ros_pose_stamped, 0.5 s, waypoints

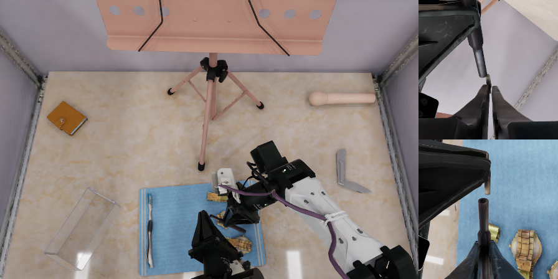R 267 -43 128, -30 82 -50, 92 11 -37, 11. L 267 6 169, 88 3 -47, -31 78 -54, 3. Camera 148 -6 929, 38 0 -92, 0 -100 -1
right_pose: {position: {x: 0.2668, y: -0.0430, z: 0.1278}, orientation: {x: -0.640, y: -0.582, z: -0.191, w: 0.464}}
right_gripper: {position: 0.0109}
left_pose: {position: {x: 0.2666, y: 0.0062, z: 0.1685}, orientation: {x: -0.292, y: 0.806, z: -0.160, w: 0.490}}
left_gripper: {position: 0.0029}

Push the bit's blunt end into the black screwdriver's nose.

right_pose: {position: {x: 0.2667, y: -0.0428, z: 0.1280}, orientation: {x: -0.640, y: -0.582, z: -0.191, w: 0.465}}
right_gripper: {position: 0.0000}
left_pose: {position: {x: 0.2639, y: 0.0020, z: 0.1693}, orientation: {x: -0.286, y: 0.808, z: -0.156, w: 0.490}}
left_gripper: {position: 0.0000}
